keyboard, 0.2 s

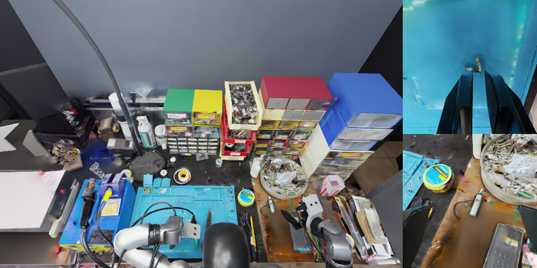R 342 772 300, -34 58 74, 93 7 37, 82. L -92 904 229, -1 100 0, -2 0 -100, 10. Camera 935, 0 76 65, 100 0 0

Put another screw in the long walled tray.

L> f5 e2
